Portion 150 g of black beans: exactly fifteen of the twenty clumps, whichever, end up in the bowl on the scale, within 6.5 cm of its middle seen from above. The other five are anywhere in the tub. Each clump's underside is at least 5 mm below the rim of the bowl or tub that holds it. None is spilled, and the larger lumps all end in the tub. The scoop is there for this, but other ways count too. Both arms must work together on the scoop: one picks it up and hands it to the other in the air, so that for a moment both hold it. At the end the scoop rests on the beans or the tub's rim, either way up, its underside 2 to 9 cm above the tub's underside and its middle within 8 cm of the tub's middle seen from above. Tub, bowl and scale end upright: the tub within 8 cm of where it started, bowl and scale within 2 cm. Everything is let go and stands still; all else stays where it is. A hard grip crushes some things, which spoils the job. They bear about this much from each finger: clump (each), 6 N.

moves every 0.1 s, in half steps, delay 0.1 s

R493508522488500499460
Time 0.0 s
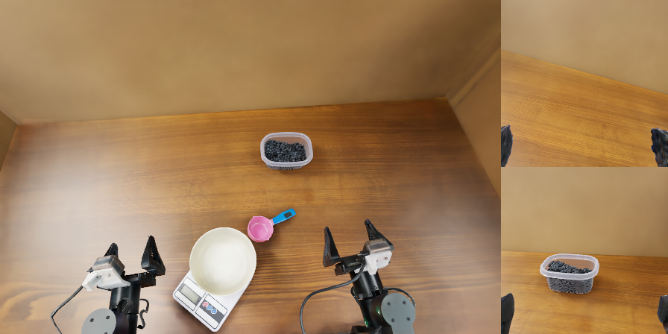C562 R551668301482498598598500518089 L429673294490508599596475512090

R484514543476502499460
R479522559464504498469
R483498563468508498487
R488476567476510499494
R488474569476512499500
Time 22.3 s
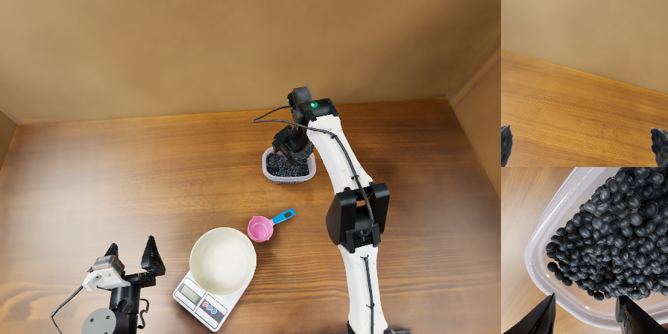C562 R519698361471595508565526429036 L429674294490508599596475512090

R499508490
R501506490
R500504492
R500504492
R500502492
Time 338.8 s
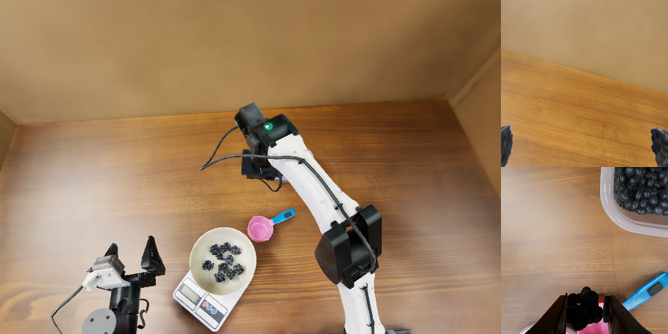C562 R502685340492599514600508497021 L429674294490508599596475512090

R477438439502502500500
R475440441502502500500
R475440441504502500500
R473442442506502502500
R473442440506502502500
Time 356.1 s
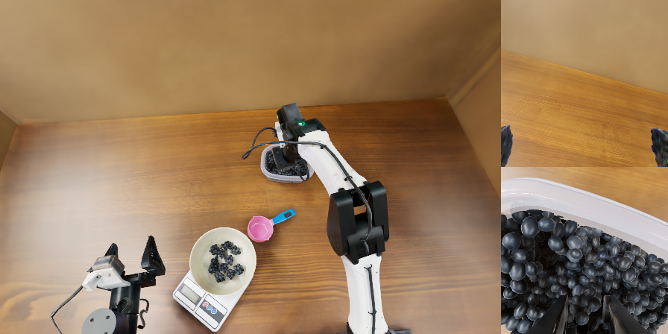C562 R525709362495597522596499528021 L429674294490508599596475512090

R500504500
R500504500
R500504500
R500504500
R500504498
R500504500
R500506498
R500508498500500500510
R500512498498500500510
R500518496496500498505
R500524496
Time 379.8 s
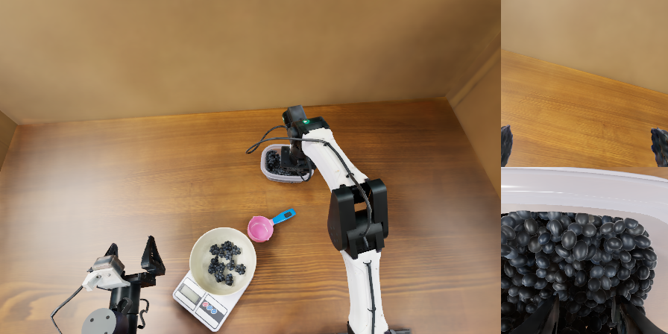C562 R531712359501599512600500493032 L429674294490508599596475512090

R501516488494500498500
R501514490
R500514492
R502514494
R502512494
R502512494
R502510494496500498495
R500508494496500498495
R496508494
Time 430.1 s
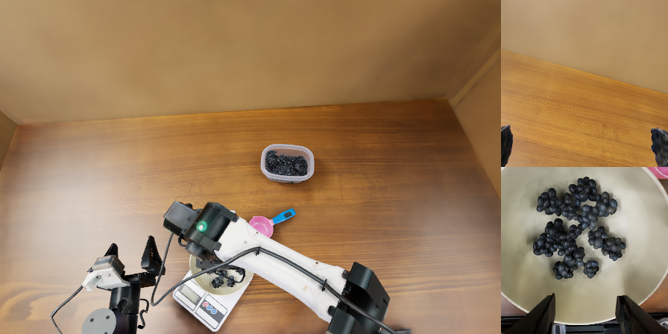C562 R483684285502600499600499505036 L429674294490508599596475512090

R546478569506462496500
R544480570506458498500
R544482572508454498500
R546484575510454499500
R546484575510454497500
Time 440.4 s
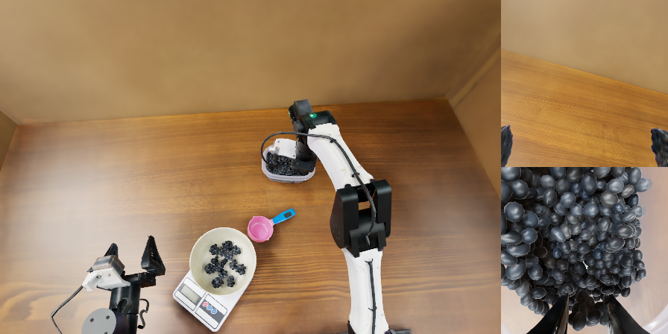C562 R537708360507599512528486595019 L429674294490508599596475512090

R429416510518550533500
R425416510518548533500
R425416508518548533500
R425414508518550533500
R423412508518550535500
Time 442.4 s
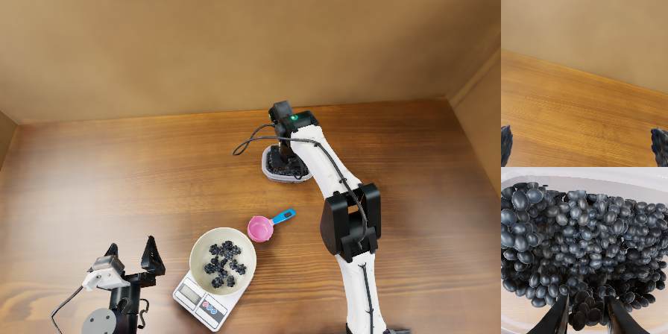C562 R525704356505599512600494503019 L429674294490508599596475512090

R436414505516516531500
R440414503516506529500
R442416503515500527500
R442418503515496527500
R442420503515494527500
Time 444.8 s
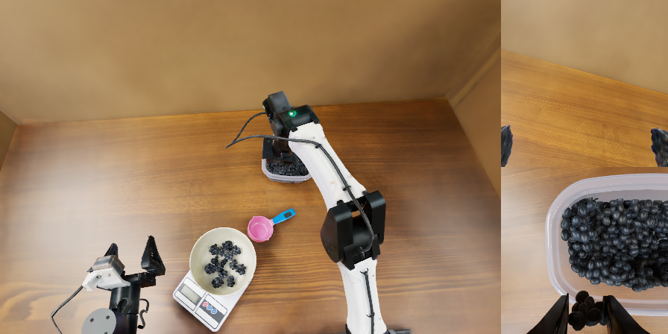C562 R516693357493598519599508493019 L429674294490508599596475512090

R473486436494498498500
R462464432
R462450430504498500500
R468448432504500500500
R471458434502502498500
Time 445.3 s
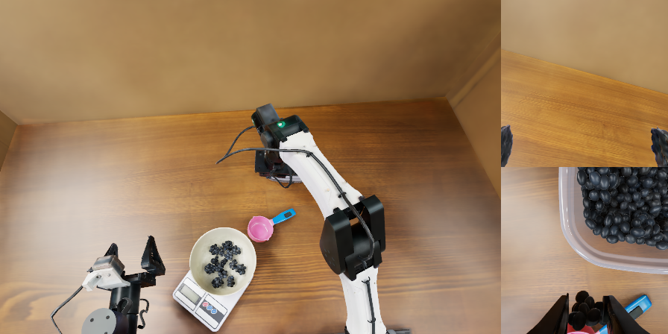C562 R510694345494599513600506497019 L429674294490508599596475512090

R474466431
R474470429500502496500
R476468427500502496500
R478468429500502496500
R480470429500502496500
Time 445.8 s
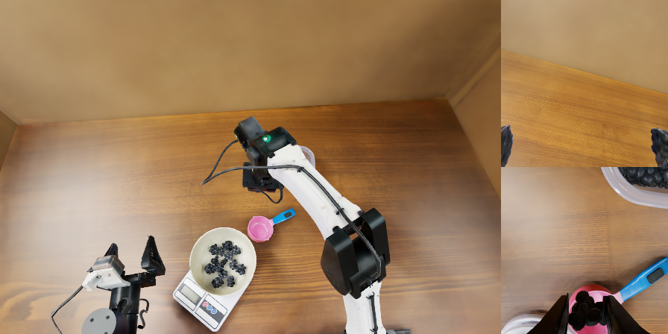C562 R503690332494599510600506499019 L429674294490508599596475512090

R480474429500504496500
R480476429500504496500
R480478427500504494500
R482478427500502494500
R482480429500502496500
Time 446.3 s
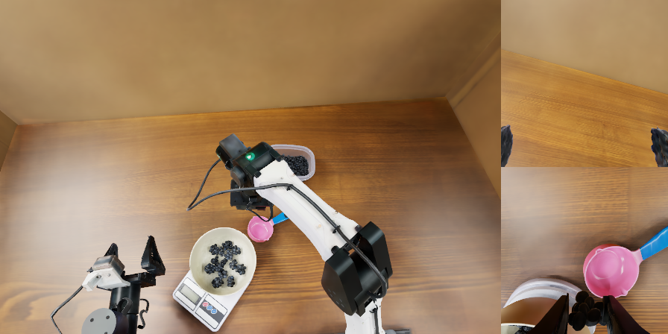C562 R496688319496600506600504501019 L429674294490508599596475512090

R482482429500504496500
R482484429500504496500
R482484427500504496500
R482486427500504496500
R484486427498504496500
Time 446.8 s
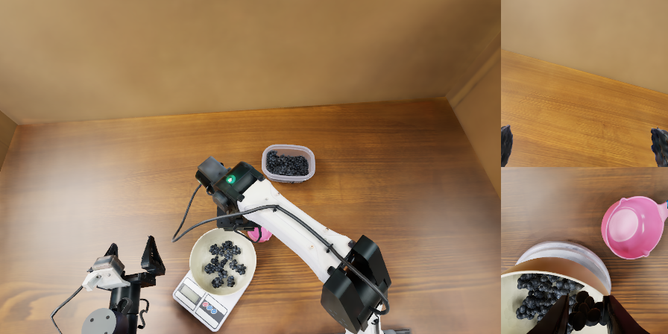C562 R490688305499600502600501503019 L429674294490508599596475512090

R488488425498504496500
R490492423496504494500
R496506426496504494500
R498520430496504494500
R501532444498504496500
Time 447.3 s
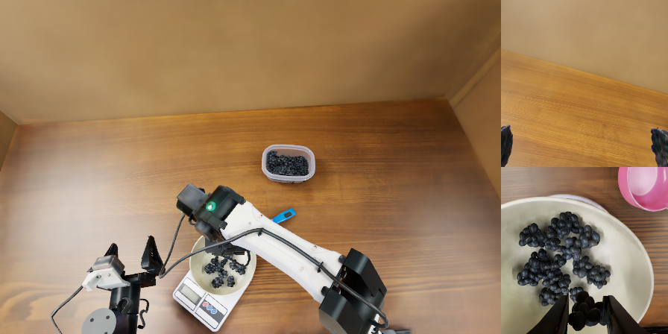C562 R486689291505600498600495505019 L429674294490508599596475512090

R498534460
R502528470502506502500
R499520478504506504500
R495512484504504506500
R493506486506502506500
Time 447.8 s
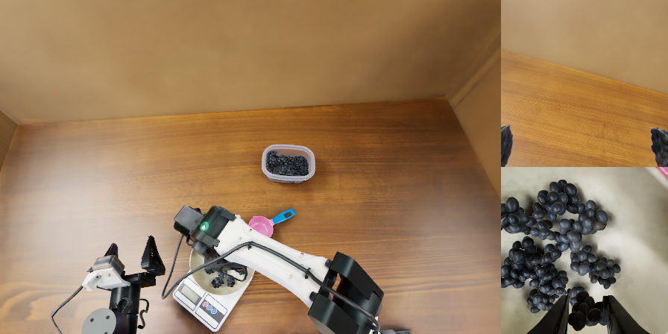C562 R485698285507600496600493504019 L429674294490508599596475512090

R495504486504502506500
R497506486504502506500
R497506488504502506500
R497506488504502504500
R497502488504502504500
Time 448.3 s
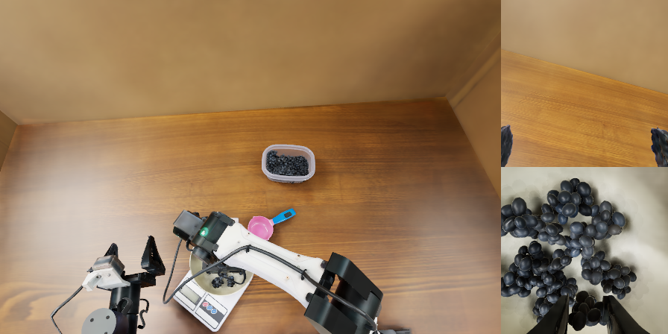C562 R483701285504600498600496503019 L429674294490508599596475512090

R499500488
R503498488
R505496490
R505496490
R505496490
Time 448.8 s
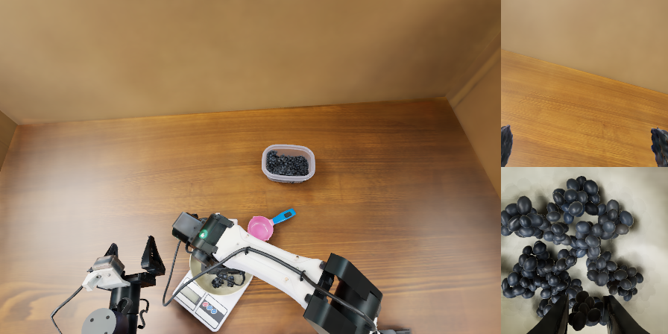C562 R482702284503600498600497503019 L429674294490508599596475512090

R502494492
R500490498
R500492500
hold
hold
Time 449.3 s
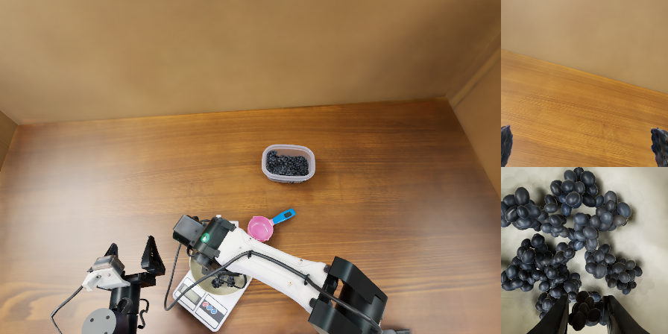C562 R483701283502600499600498502019 L429674294490508599596475512090

hold
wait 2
R494496506502500502523 L515504517496514506461
R487492509504500506523 L530506534493530514461
R485472511506500506512 L544518544485542519480
R485452513506500506500 L556522547483550521500
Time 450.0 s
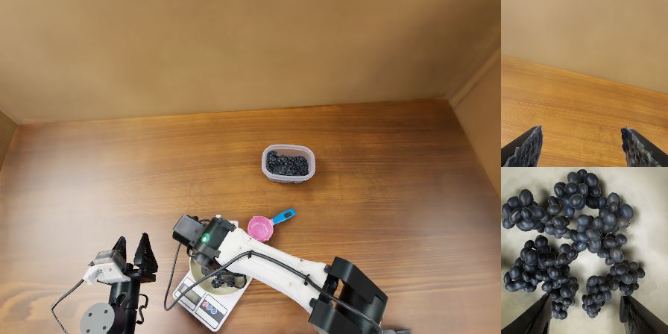C562 R482701283501600500600499502041 L430674297496509600597477506052

R485434517506500506500 L562508545487554523500
R485422519506500508500 L562492547493556524500
R489422521506500508500 L560486547495556526500
R493424522506500506500 L560486547497556526500
R502430532504500504500 L558484547499556526500
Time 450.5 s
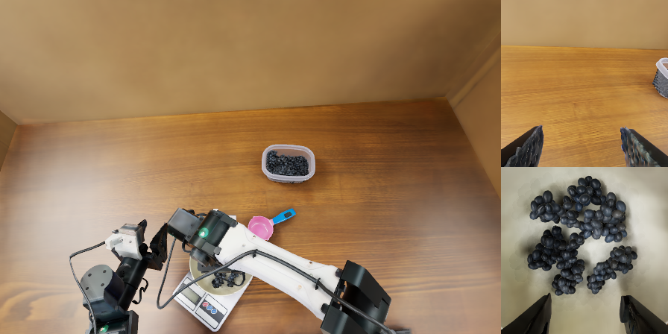C562 R481691284500600500600500502041 L440680307524525594597487479052

R512434541502502502500 L558484547501556524500
R523450553500506500500 L558482547501556524500
R531470564500510498500 L560490545499556524500
R533494566498510496500 L562488545501558524500
R531510566496510494500 L562488545503558522500
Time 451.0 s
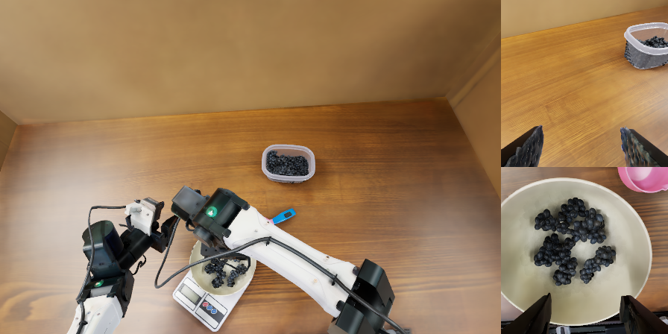C562 R485680290500600500600500497041 L448682317548538579587494451052

R527526565496510494500 L560486545505558522500
R527536565496510494500 L560488545505558522500
R525542563496510494500 L558488547505558522500
R523546565496510496500 L557488549507558520500
R520556571498512498500 L552488545509552517500
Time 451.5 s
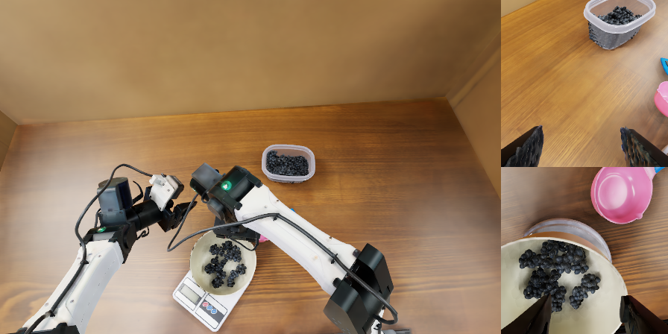C562 R491684301502600499599498487041 L458684326565552555566496425052

R520562577500514498500 L546488540511546515500
R524568577498514498500 L540490534509542513500
R521558553496510496500 L533490526510532509500
R516542531494504494500 L536492532508538508500
R511528513494500494500 L544496536499544510500
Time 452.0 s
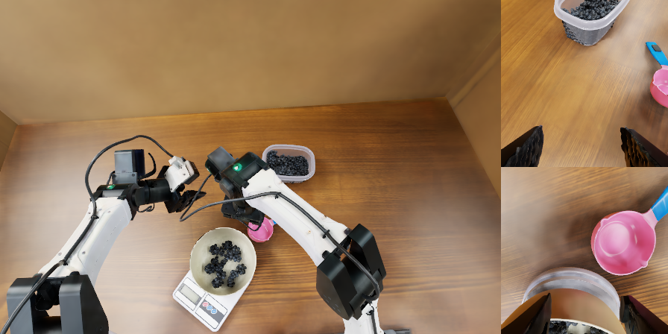C562 R494692313499600501597501476041 L463684332571560537547500411052

R508524508496498494500 L549498549501548512500
R508524508496498494500 L548500545507546510500
R508524508496498494500 L540498538510540509500
R508520508496498496500 L527498527510528507500
R506510508 L521502523508522506500
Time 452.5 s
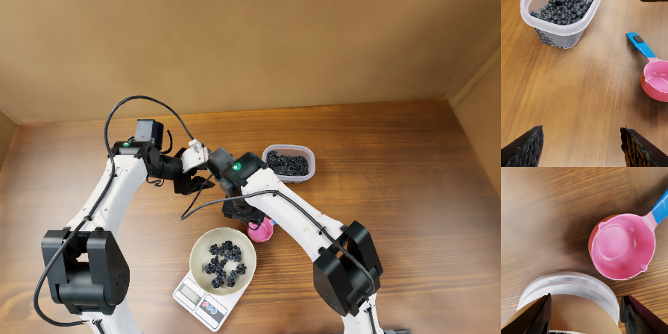C562 R494694314501600499597499477041 L470684340573567515523496403052

R504500508 L519504519504520506500
R500496504 L521506519504520506500
R498496504 L521510519502520504500
R498496504 L521510517502518504500
R498496504 L521510517502518504500
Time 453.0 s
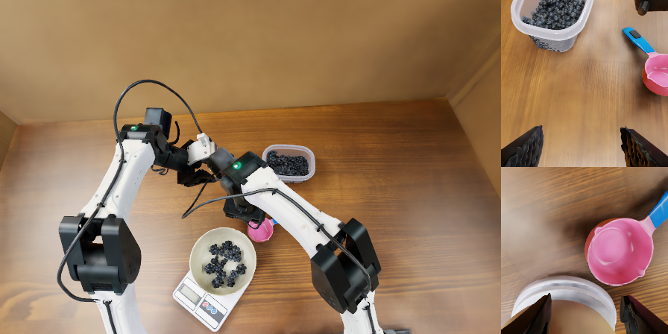C562 R495695314502600498597498477041 L473684343571570507513497401052

R498498502 L519508513502516504500
R498498502 L517508511502512502500
L512508507502508500500
L510508503500506500500
L510508501
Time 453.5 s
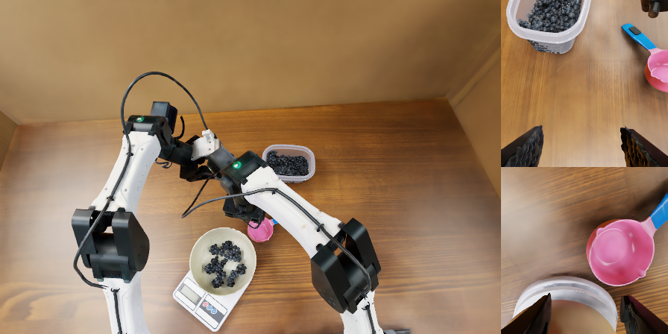C562 R495695315502600499597498477041 L474684345570571503507498400052

L510508501
L510508501
L510506499
L506504500
hold
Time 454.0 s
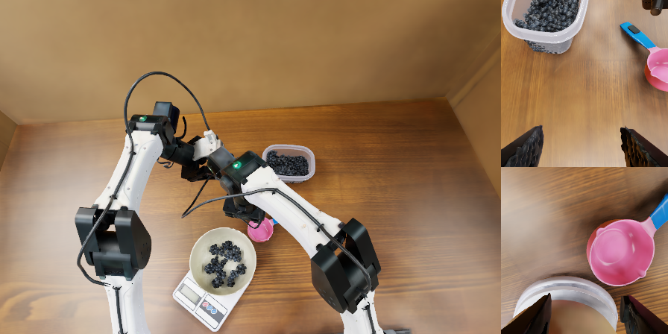C562 R495695315502600499597498477041 L475685345570572502505497400052

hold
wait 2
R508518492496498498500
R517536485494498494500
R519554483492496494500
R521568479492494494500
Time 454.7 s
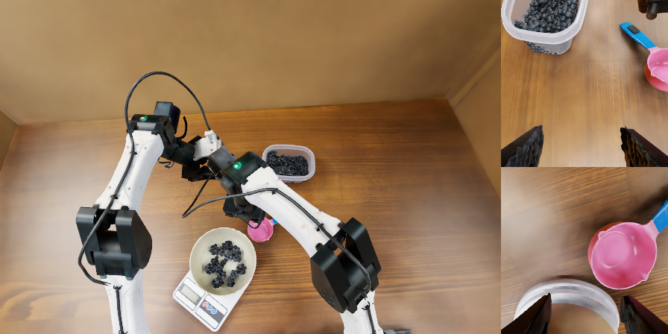C562 R495697315502600499597498477041 L475685345570572501505497400051

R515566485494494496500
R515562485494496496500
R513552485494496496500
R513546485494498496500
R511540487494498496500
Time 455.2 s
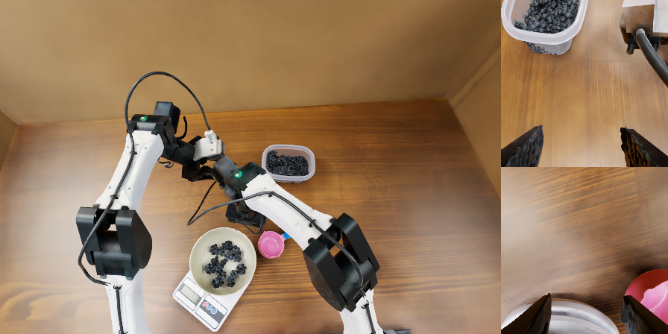C562 R495706315502600499598498479041 L475685345570571501505497400051

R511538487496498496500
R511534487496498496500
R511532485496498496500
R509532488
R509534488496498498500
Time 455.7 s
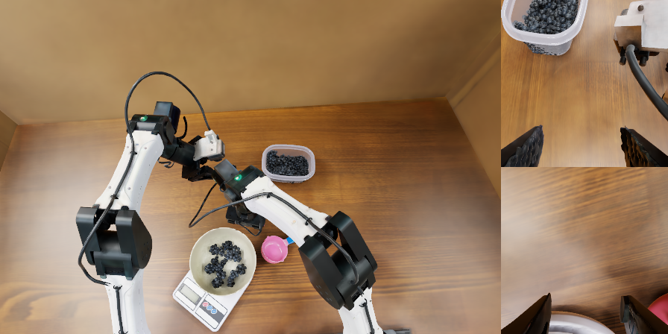C562 R495710315501600500598499479041 L475685345570571501505497400051

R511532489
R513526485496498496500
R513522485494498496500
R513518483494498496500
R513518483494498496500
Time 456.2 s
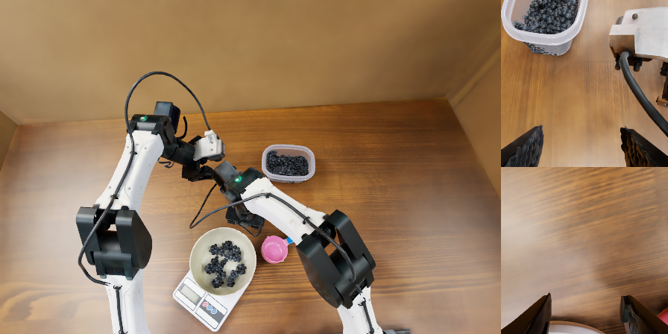C562 R494712316500600501598500479041 L475685345570571501505497400051

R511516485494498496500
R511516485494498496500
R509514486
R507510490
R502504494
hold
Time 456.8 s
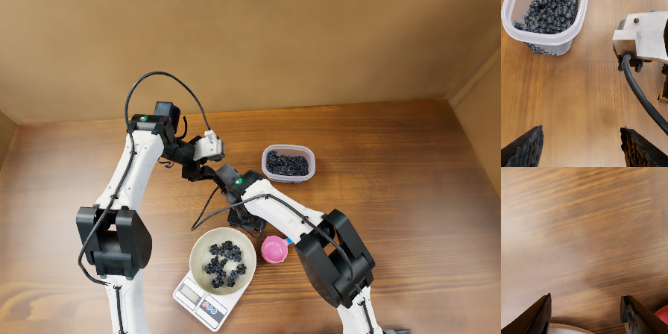C562 R496714314502600499598498479041 L475685345570571501505497400051

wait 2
R506474498500500500509 L500500500500500500491
R512448497500500500509 L500500500500500500491
R518420497506492504500 L500500500500500500495
R516394505515484513500
R514376509523480517500
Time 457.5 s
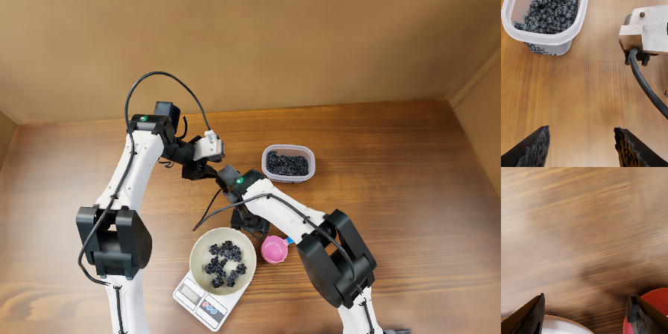C562 R499711312505600495598494481050 L475685345570571501505497400044

R524378499521476515500
R533392490517474511500
R531418490514478507500
R535430488516476509500
R541438484516474509500
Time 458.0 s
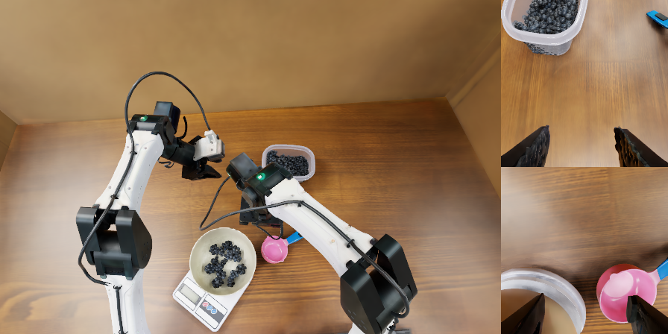C562 R503693311497600506600504495050 L475685345570571501505497400044

R549446481519468511500 L511500481502502506500
R547448482523460515500 L524500459503504514500
R545460480525454517500 L533500440501506522500
R543468478525450517500 L538480432505508526500
R541474474525448517500 L531468436511506527500
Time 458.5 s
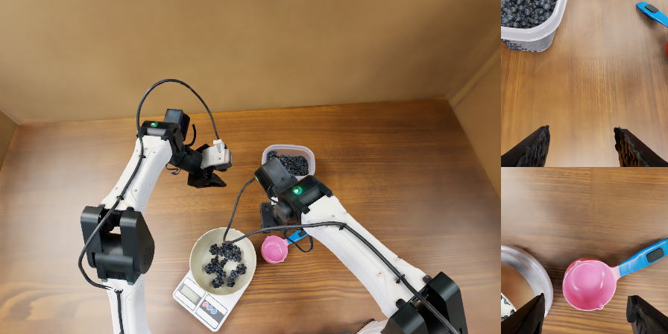C562 R515687308489598516598508515050 L480689339566575496501494400044

R540476472523448517500 L525472439512504529500
R538478472523446519500 L521480437510502531500
R535478474525444519500 L521488437508502532500
R533478474527444519500 L519488437508502532500
R530478472527442519500 L519488441508502532500
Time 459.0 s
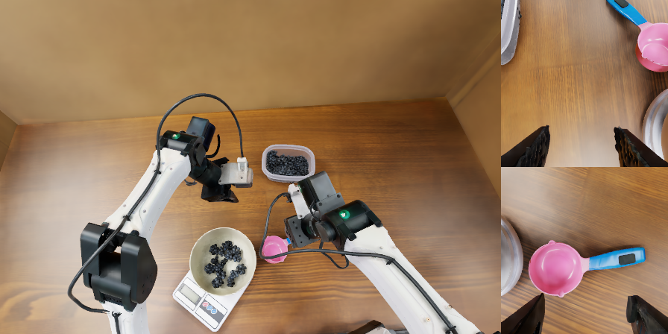C562 R527687304476594523590512542050 L488687327553584494494497400044

R528478471527442521500 L517488441510502533500
R525478473529440522500 L515488441510500533500
R525478473531438522500 L513488439510500533500
R524476471531438522500 L513486439510500533500
R522478469531438522500 L513488439510500533500
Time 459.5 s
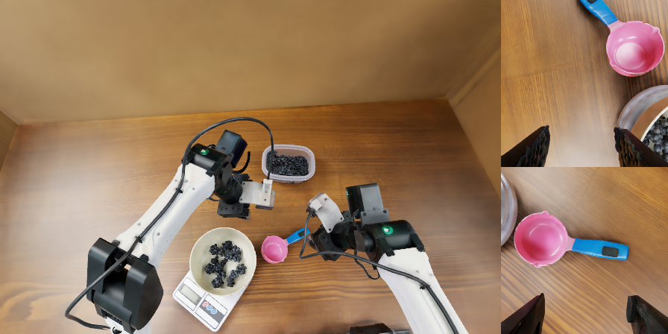C562 R538687299461588526573513567050 L496687315538592493487498401044

R520476471535436524500 L511488439510500533500
R521474473537436524500 L509492440510500531500
R523476475539436524500 L509494442510500531500
R525476481541436524500 L509500444512498531500
R529470489547438523500 L509504446512498529500
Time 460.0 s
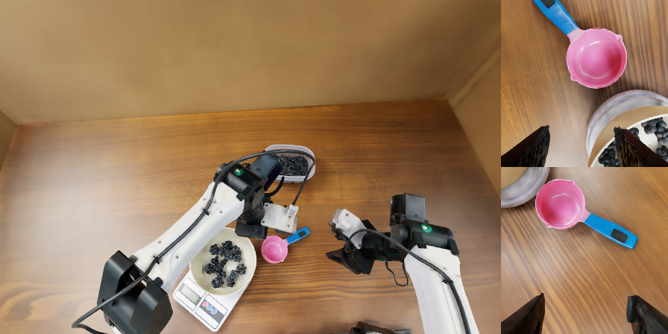C562 R547687292443580518548515586050 L503688302520598493481497402044

R518466509547454517500 L498502466511496523500
R507464522544468508500 L491508474511496521500
R497464522532482504500 L489516477509496519500
R495468520522492505500 L493522474509498519500
R495470518516498505500 L495522474507498516500
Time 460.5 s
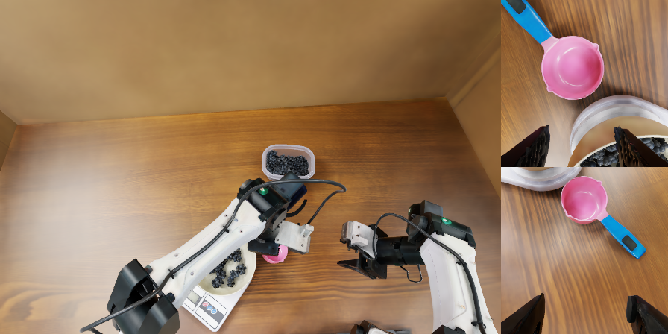C562 R551687289434574514526505596050 L507690295509599495478497402044

R495472518514500505500 L493520482507498514500
R497476514510502505500 L491520487507496514500
R498482508506502502500 L491520489507496512500
R498488504 L493522490507498512500
R500494502 L493524488505498514500
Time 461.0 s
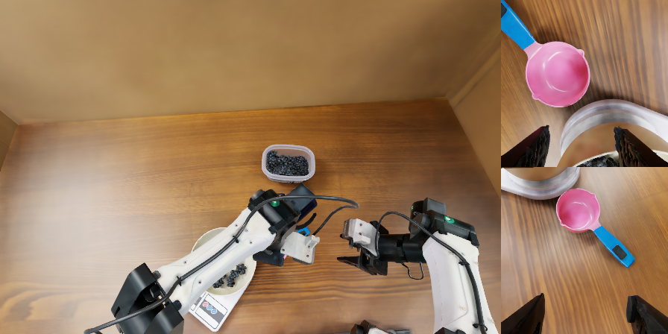C562 R550684292432571518525500597050 L509691291504600496478497403044

L493524490505498514500
L490522493505498512500
L488518497505498510500
L486514499506498508500
L486514499506498508500
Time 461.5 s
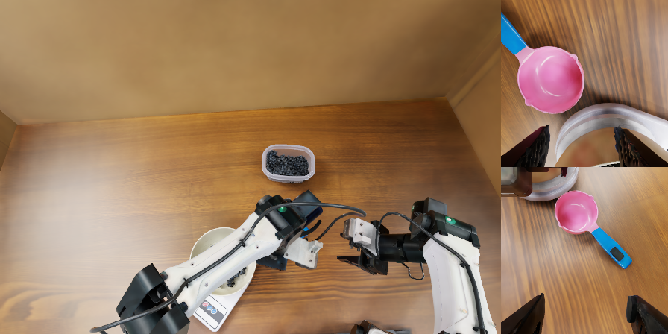C562 R550683292432571519525499597050 L510693289502600497477497403044

L486512499504498508500
L486512499506498508500
L490508499504498506500
L494504502
L498498502
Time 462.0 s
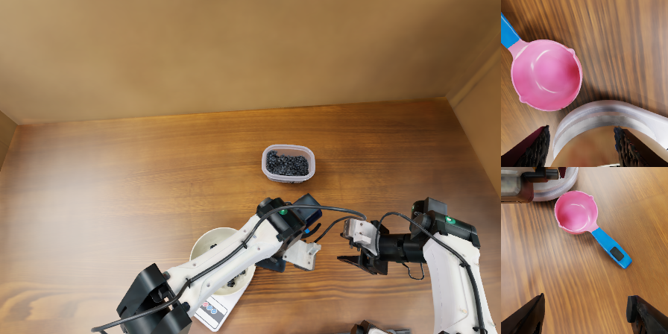C562 R550683292432571519526499597050 L508695289498600498478497403044

hold
hold
hold
hold
L498516494498500502500
L497536490496502504500
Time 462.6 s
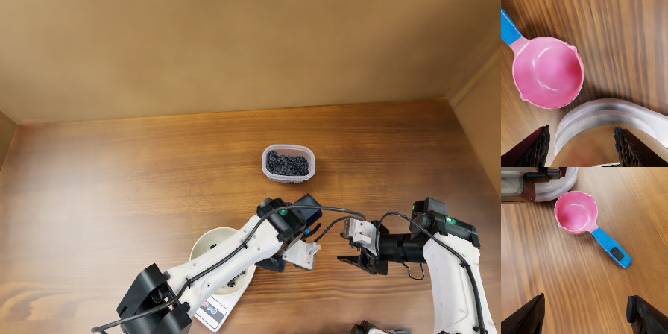C562 R550683292432571519526499597050 L508695289497600498478498402044

L501550490496504504500
L504556494496504504500
L506558496
L502556496
L500544496
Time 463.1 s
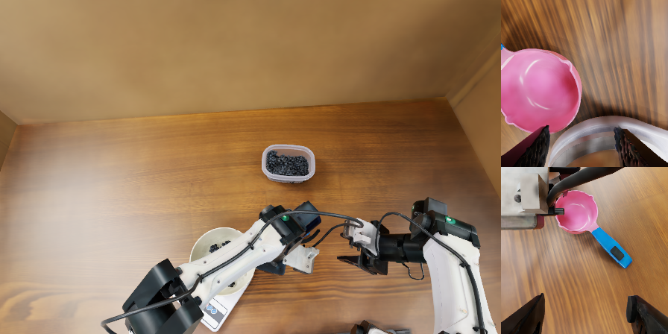C562 R550683292432571519526499597050 L509704288497600498477497403044

L500536498
L502532500500502500500
L502530500
L500526496
L502522498
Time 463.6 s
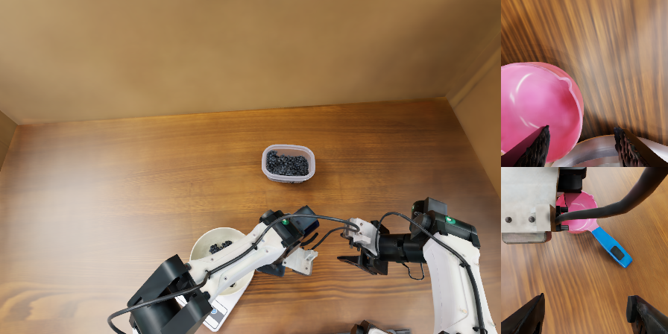C562 R550683292432571519526499597050 L509710289497600498477498403044

L504524500500502500500
L504526502
L502522502
L500518500
L498512500
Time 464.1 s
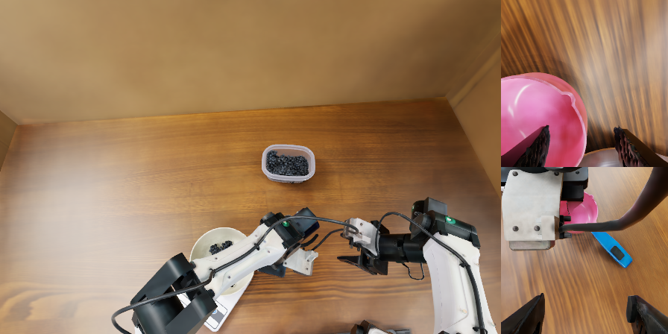C562 R550683292432571519526499597050 L510713289498600499477499403044

L500508500
L498508500
L498508500
L500508500
L500506500
hold
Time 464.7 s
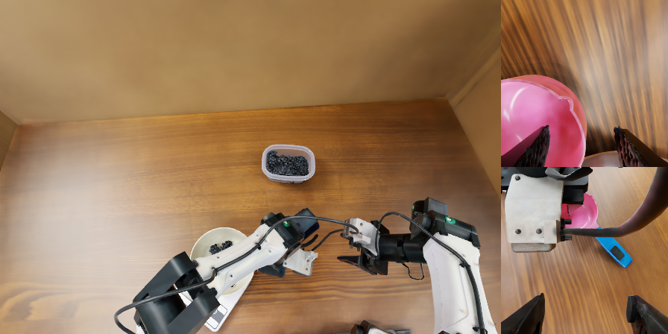C562 R550683292432571519526499597050 L510714289497600498477498403044

hold
hold
hold
L500498502500500498460
L500498502500500498460
L500498500500500500481
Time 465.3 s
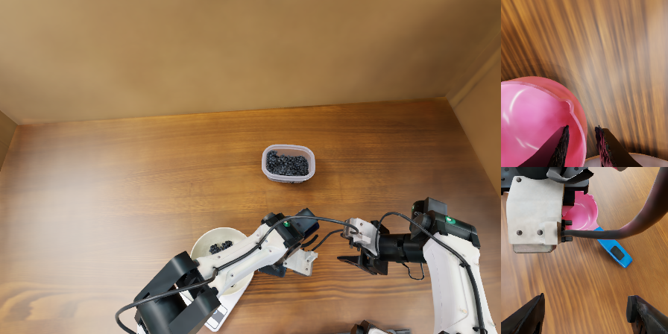C562 R550683292432571519526499597050 L510714289498600499477498403005

hold
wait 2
L504488506502502496496
L511478513504504492496
L511462513504504492496
L511444513504502492496
